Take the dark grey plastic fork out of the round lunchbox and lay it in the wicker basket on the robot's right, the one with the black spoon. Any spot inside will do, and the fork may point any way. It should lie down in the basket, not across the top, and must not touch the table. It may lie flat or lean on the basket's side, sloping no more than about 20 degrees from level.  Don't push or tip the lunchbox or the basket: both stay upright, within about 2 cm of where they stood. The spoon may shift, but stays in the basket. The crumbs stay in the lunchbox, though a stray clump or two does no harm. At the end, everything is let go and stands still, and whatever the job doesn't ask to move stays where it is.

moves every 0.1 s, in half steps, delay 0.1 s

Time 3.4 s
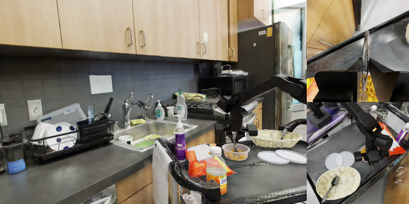C507 R594582478507589544596506472009

hold
R502482503
R505466504
R524434505503520505492
R543416503504538511492
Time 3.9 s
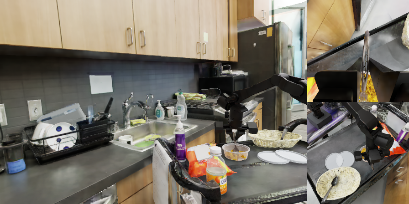C507 R595576478508590544595506469009

R574426501508564518492
R593446497510580522492
R612472493510588522492
R622482492510588522492
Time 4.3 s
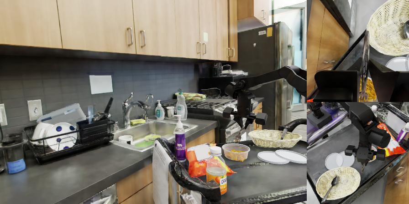C507 R614564479520589542565520426009

R634494492510588522492
R641502492512586521492
R637516493511580519492
R632524493509574520492
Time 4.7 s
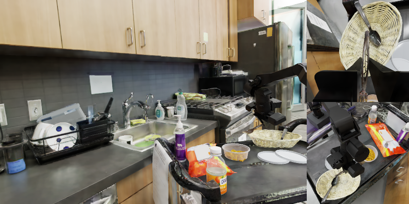C507 R643563478532589533509531405009

R595530496506554515492
R559530498505536509492
R521518500502516503492
R504508500501506502492
